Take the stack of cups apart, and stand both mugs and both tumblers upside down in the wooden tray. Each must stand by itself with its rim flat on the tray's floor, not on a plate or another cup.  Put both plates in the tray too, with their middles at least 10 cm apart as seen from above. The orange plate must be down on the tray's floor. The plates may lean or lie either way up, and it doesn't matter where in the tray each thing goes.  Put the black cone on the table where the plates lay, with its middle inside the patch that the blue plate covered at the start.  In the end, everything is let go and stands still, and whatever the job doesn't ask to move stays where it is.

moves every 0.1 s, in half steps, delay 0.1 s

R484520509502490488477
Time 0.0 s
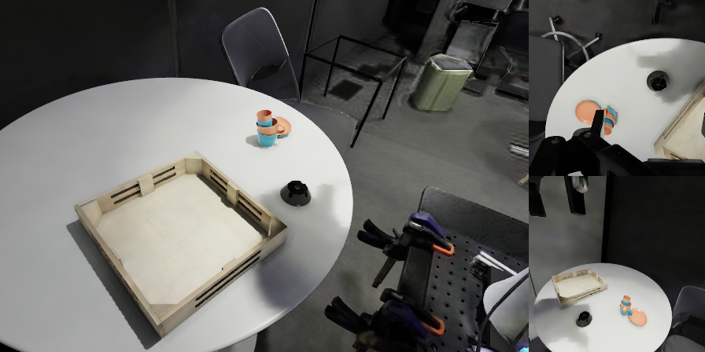C543 R567530384498599511467509406084e654467292

R467542519505478476477
R451560528507468466480
R438570535510464460489
R432570543510462458500
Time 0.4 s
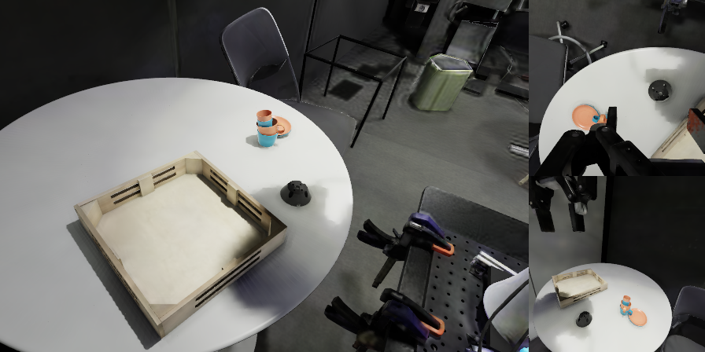C543 R564536385507599513477514404063e649465295

R430566547510462458500
R430562549510462458500
R430560549510462458500
R430560549508462458500
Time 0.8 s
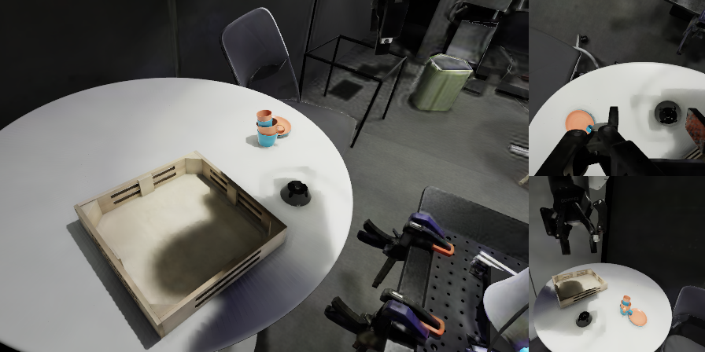C543 R556547389524595520498521402061e635461304

R428560549508462460500
R426562549508462460500
R426562549508462460500
R424564549510462460500
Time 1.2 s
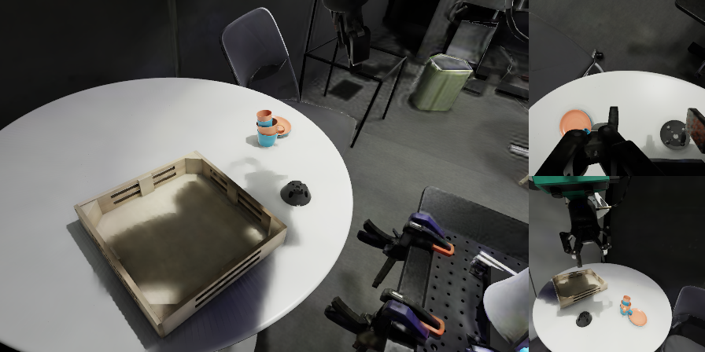C543 R547558394538587530521524405061e619461312

R424564549510462458500
R440544538505474470500
R442544538505474470500
R442542540505472468500
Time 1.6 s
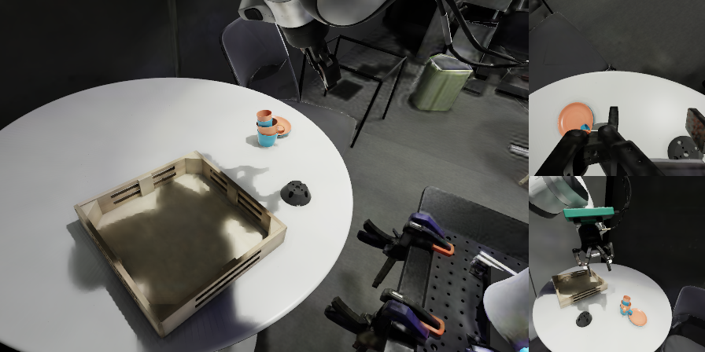C543 R538568398547578541541522411061e604465318

R455528532505478472500
R449536530507478470500
R445542534507474466500
R453530530507480470500
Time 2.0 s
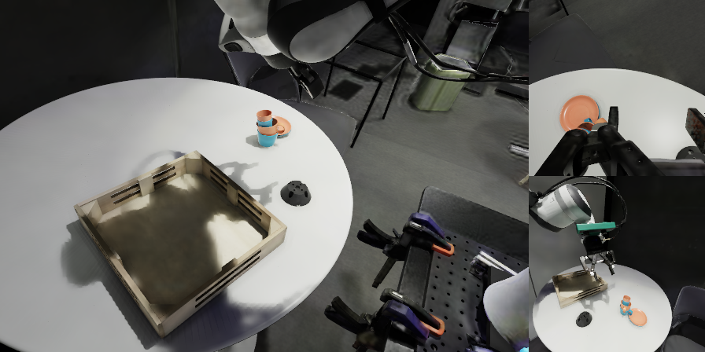C543 R532576402550571549555518418061e593470322

R449540530507478468500
R445544534507476466500
R451534530507480470500
R447540532507478468500
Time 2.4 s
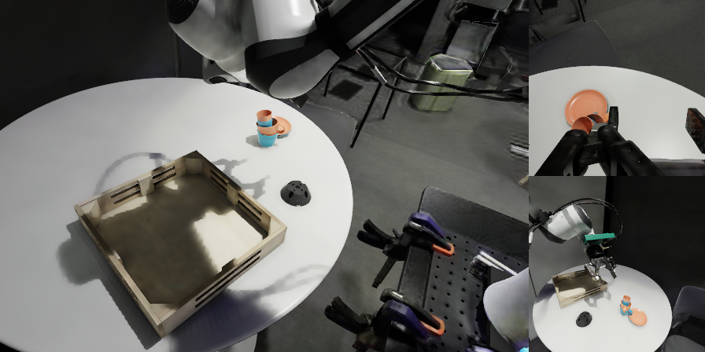C543 R526583405553562558567512427061e583476325

R440544536507476466500
R449534532507480470500
R445542532509478468500
R440546536509476466500
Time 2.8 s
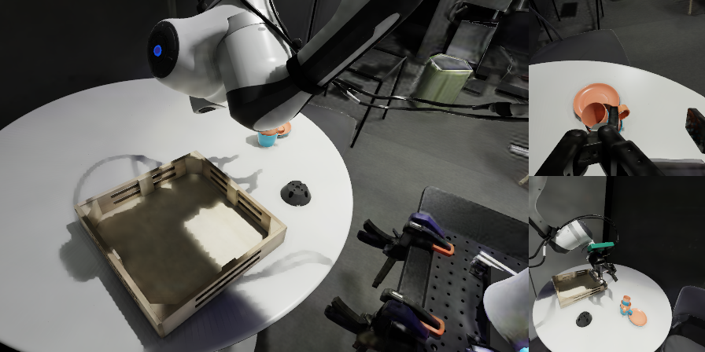C543 R519591409553553566576504436061e574484328

R449536532509480472500
R450540536509478470500
R456536540509478470500
R460532540509480470500
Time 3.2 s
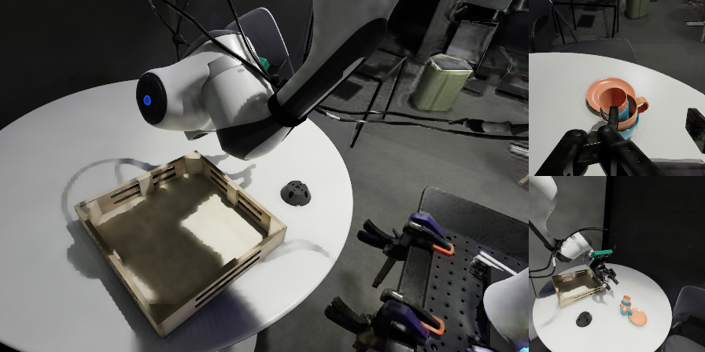C543 R513599412550544574584495446061e566493329

R474526541509484474500
R484518539509486478500
R492510538509488480500
R495504534507490484500
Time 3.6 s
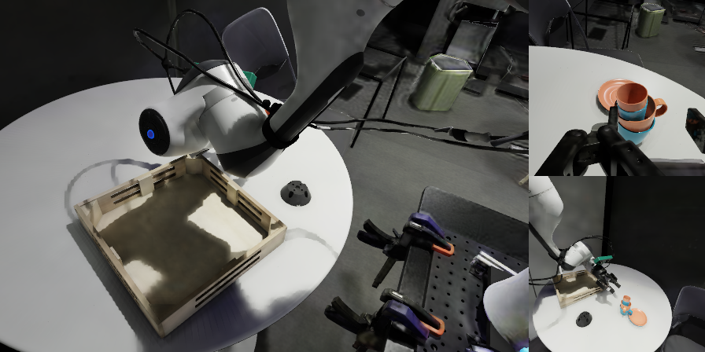C543 R511606417548536580588487454061e561500330

R495500528504492488500
R493500524504492490500
R493500522504492490500
R493502522504492490500
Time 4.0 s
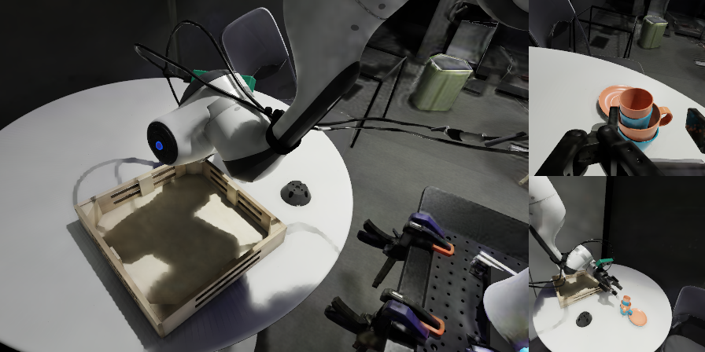C543 R512607420547532582588483456061e560502331

R493504522502492492500
R491502518502494494500
R489500514
R488498509
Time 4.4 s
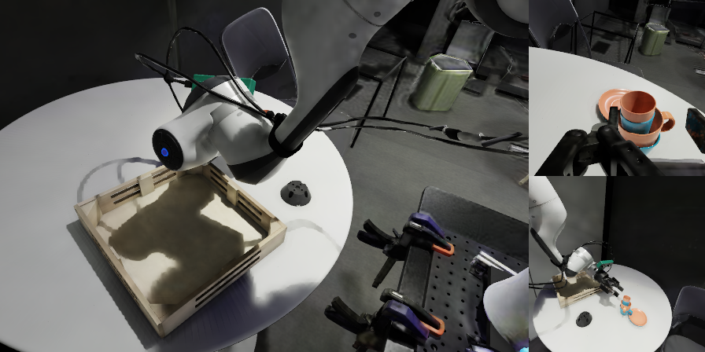C543 R512608422546530584589480458061e560503331

R486496509
R486496509
R488496507
R492500506
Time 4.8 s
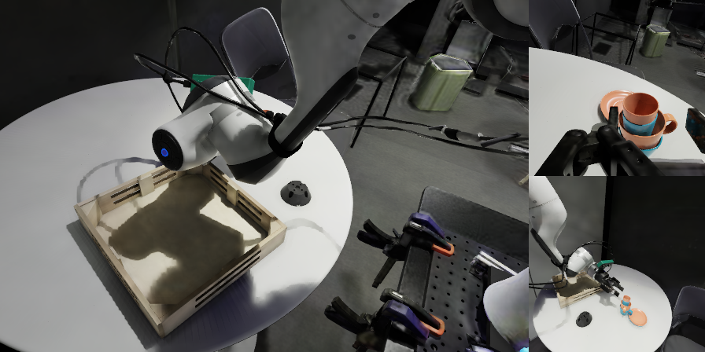C543 R511608423546529584589480459061e559504331

R496502504
hold
hold
hold
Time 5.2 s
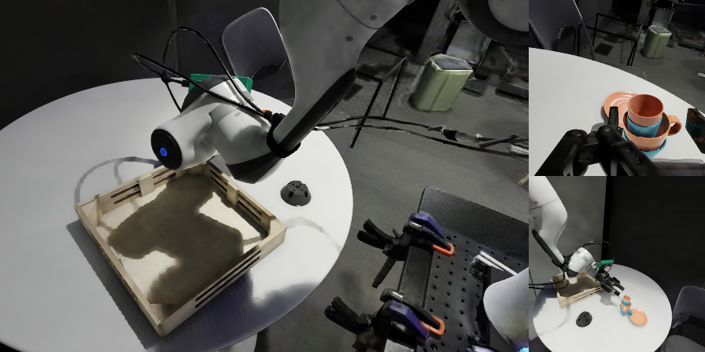C543 R511608423545529584589480459061e559504331

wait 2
R509502512
R517504525500500498500
R517504525
R519510527
R517514525
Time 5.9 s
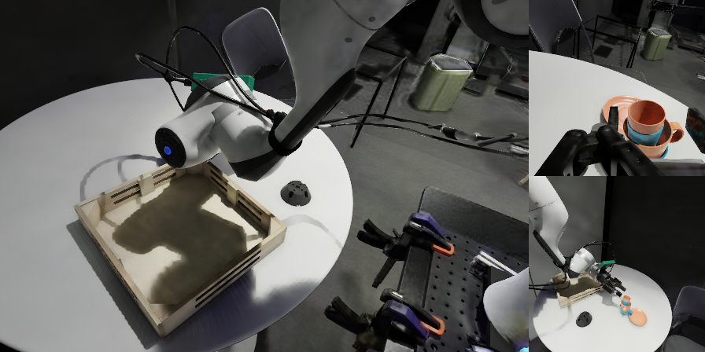C543 R512608426545528585589479460061e559505332

R517516525
R513512519
R511512516
R509510514
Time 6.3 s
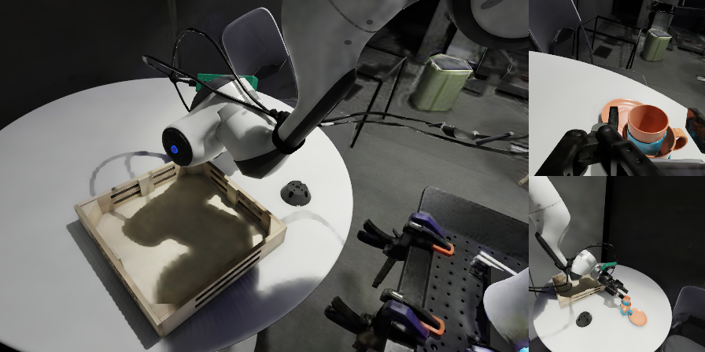C543 R514609429545528585589478460061e559506333

R509512516
R511512518
R511512518
R509510514
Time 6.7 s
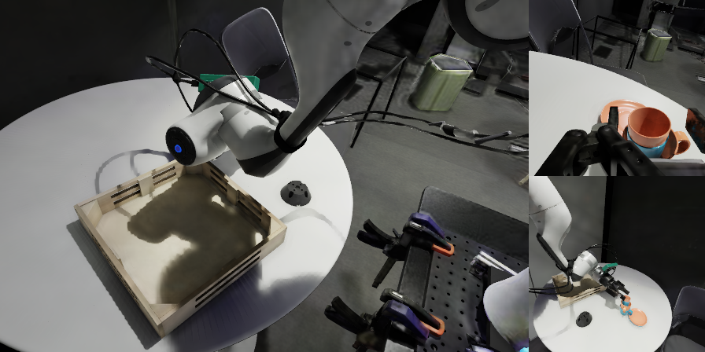C543 R515610431545528585589478460061e559506334

R506508508
R504506504
R502506504
R502504502
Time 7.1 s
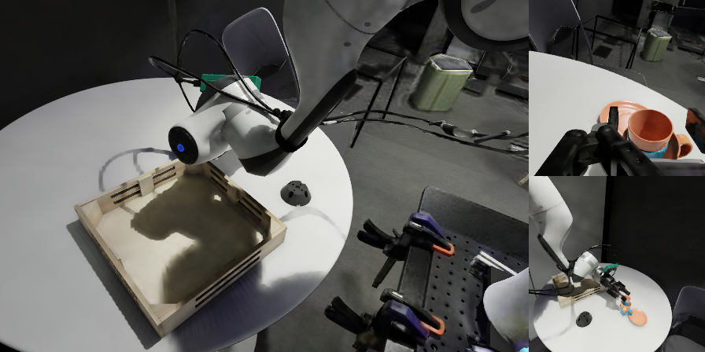C543 R516611432545528585589478460061e559507334

R502504502
hold
hold
hold
